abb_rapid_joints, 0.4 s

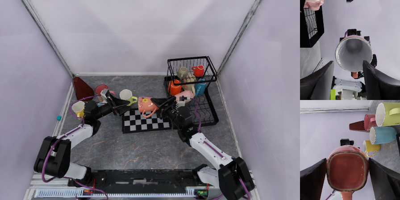R joints 27 71 39 25 -7 87, 337 -64 260, 81 57 -11, -8 -9 -99, 70. L joints -13 87 39 47 46 -91, 340 77 242, 51 -86 0, 3 2 100, 48. Camera -94 -40 981, 53 0 -85, 0 -100 0
T_ROB_R: MoveAbsJ [26.9,71.4,39.3,25.2,-7.5,87.4], vmax, fine, tool0;
T_ROB_R: g_MoveTo 70.0;
T_ROB_L: MoveAbsJ [-13.2,86.9,39.4,47.5,46.2,-91.1], vmax, fine, tool0;
T_ROB_L: g_MoveTo 47.9;

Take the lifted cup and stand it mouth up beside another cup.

T_ROB_R: MoveAbsJ [27.7,71.6,38.3,31.2,-6.7,89.7], vmax, fine, tool0;
T_ROB_R: g_MoveTo 47.3;
T_ROB_L: MoveAbsJ [-13.1,86.5,39.4,47.3,46.4,-91.1], vmax, fine, tool0;
